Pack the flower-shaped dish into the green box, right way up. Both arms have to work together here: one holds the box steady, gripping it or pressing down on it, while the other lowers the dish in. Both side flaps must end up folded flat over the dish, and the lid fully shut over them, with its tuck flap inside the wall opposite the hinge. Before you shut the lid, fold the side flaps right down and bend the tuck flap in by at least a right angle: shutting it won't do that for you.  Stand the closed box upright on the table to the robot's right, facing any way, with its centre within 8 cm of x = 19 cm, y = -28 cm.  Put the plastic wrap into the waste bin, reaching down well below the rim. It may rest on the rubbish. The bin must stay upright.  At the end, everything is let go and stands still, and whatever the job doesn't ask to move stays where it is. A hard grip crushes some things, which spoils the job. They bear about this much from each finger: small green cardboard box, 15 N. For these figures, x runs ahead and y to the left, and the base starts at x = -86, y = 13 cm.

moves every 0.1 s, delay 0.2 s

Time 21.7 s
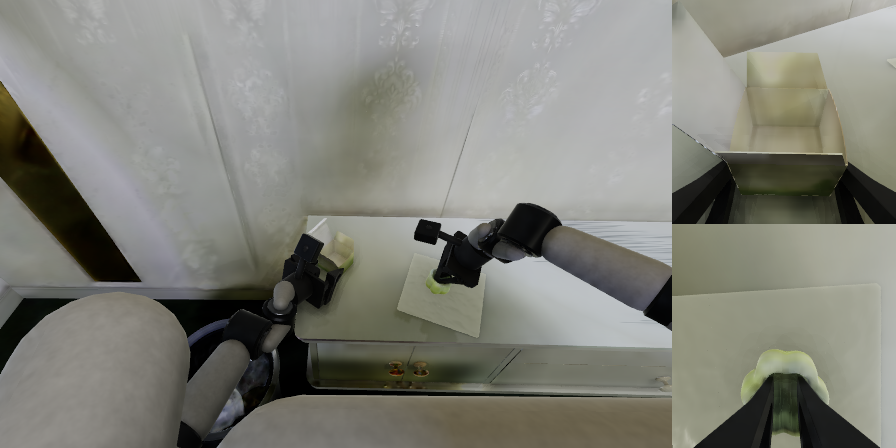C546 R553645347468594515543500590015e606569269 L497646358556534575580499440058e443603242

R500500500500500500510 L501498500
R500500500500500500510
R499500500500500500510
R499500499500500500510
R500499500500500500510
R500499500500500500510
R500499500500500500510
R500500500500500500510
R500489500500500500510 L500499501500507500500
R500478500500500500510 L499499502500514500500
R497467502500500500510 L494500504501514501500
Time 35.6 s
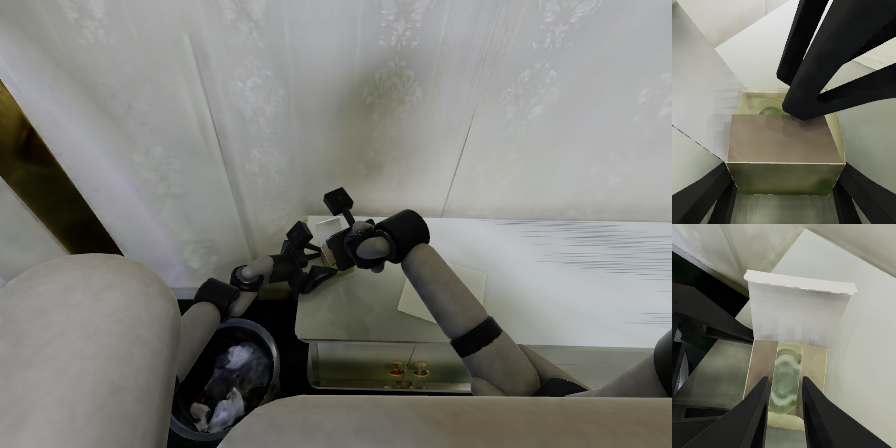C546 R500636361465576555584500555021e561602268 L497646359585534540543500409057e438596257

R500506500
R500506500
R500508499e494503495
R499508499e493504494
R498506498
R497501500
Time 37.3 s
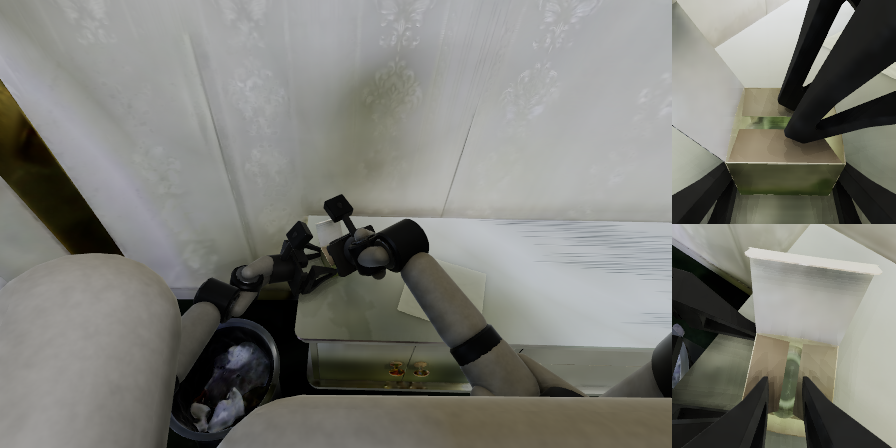C546 R501638360458573553579501561021e565602266 L497646359585534540543500410057e438596257

R503480501507484505500
R503481501507484505500
R502482502505484505496
R503484503503484505500
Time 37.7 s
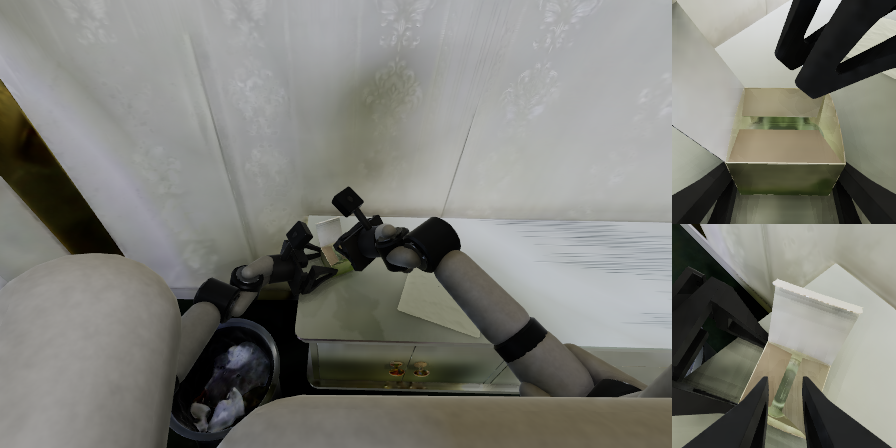C546 R500631360440563549563500578021e577597268 L497646359585534540543500409057e438596257

R502484506502483504491
R503487506502483504493
R502486507502483504493
R501486507502483504500
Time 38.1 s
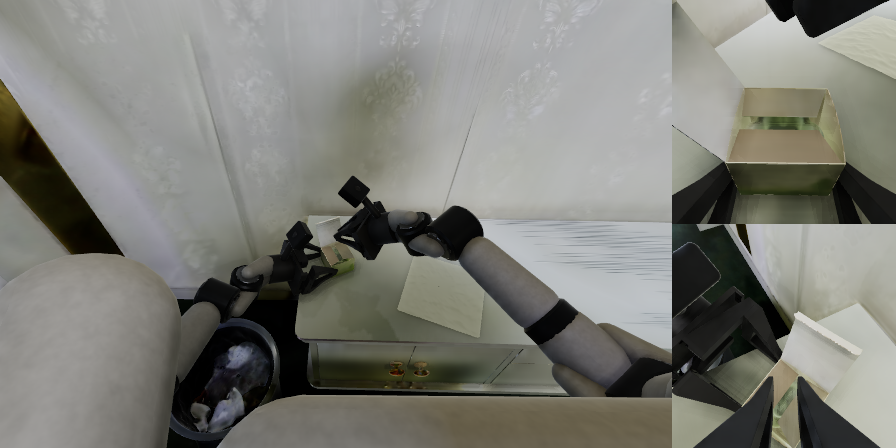C546 R500625361424556534541501591011e584591272 L497646359585534540543500409057e438596257

R499487508502483504491
R498488509502483504494
R493489514501490503500
R489488521501497501500
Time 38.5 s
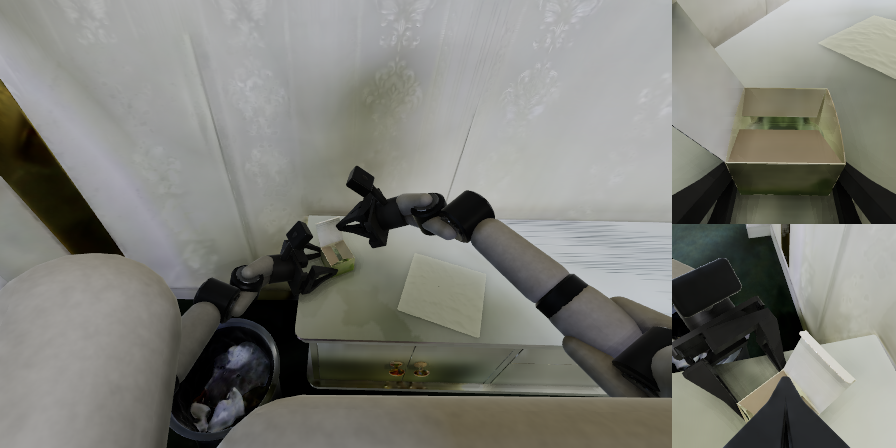C546 R500622363415551514517501599000e584586278 L497646359585534540543500409057e438596257

R485491520
R487495518
R491498513
R496502507
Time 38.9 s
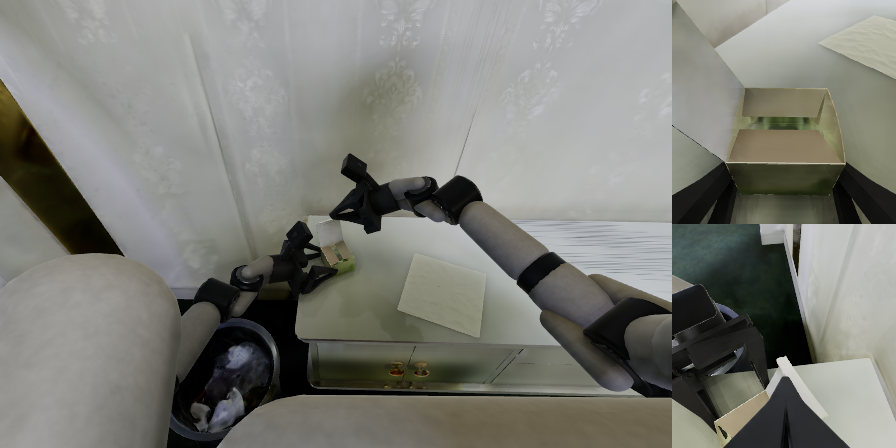C546 R495621370414550512514501599000e579584284 L497646359585534540543500409057e438596257

R499504503
R501506501
R501503500
R501503500
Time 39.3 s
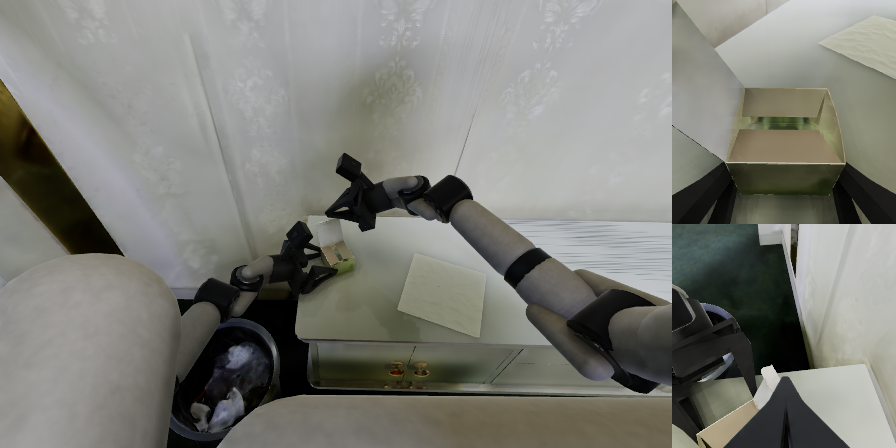C546 R494623372414550512514500599000e576584285 L497646359585534540543500409057e438596257

R501505500
R501507500
R501506499
R501503500
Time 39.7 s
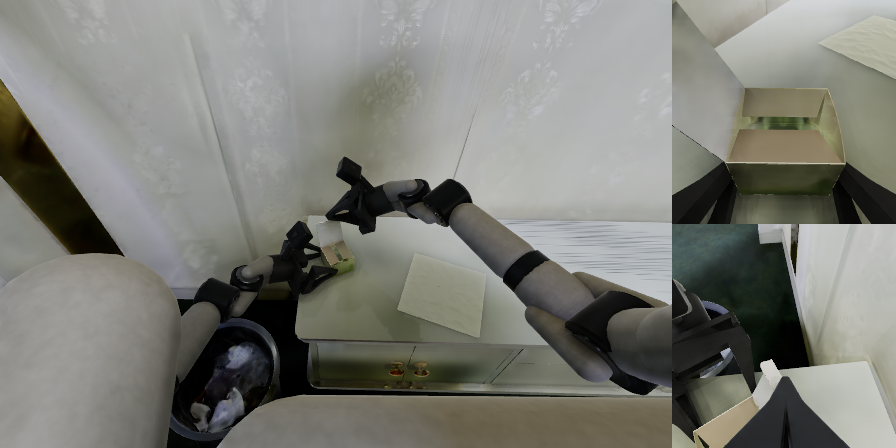C546 R494625372414550512513500599000e576584285 L497646359585534540543500409057e438596257

hold
hold
hold
hold
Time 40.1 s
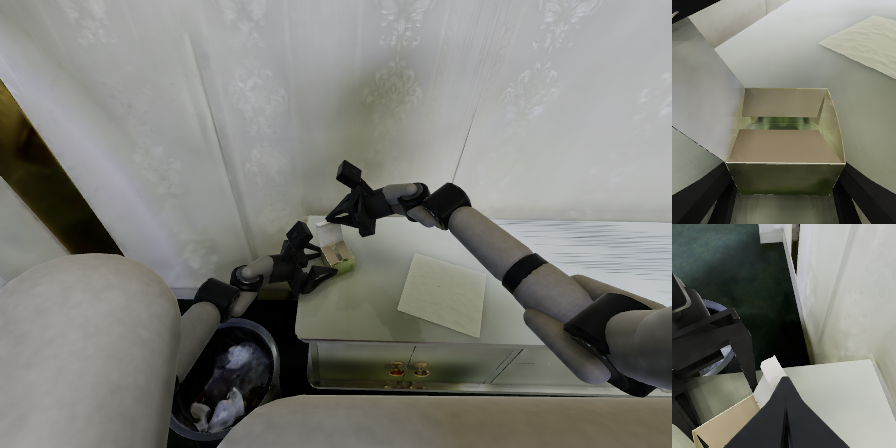C546 R494626371414550512513500599000e576584285 L497646359585534540543500409057e438596257

hold
R501492501
R501483501
R500484503
R499487506
R499496503
R499502500
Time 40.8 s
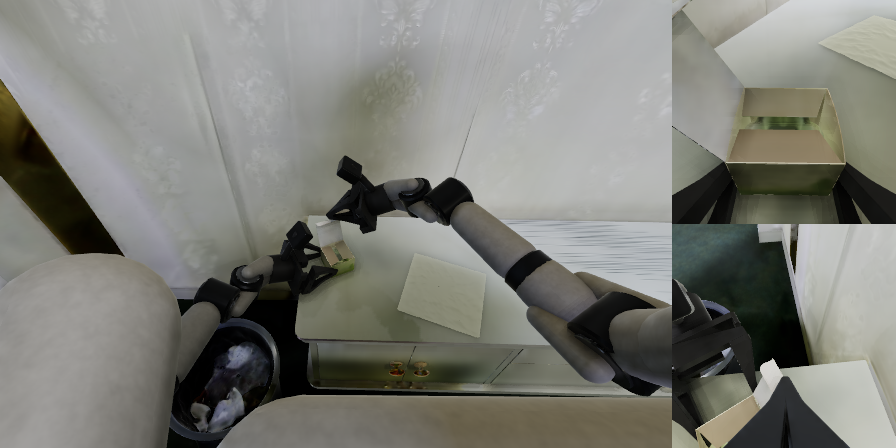C546 R495622372415551512514499599000e576584285 L497646359585534540543500409057e438596257

R499506498
R498503498
R498503497
R499504498
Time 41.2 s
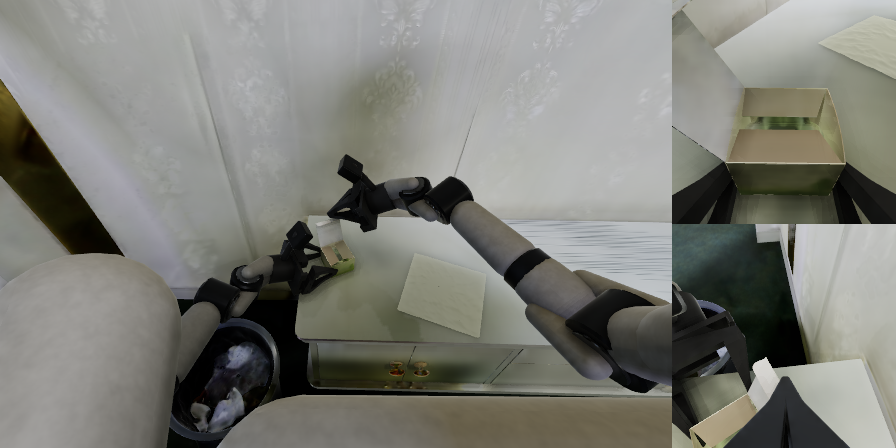C546 R495624373415550512514500599000e576584286 L497646359585534540543500409057e438596257

R499506498
R499505498
R499501498
R499501498
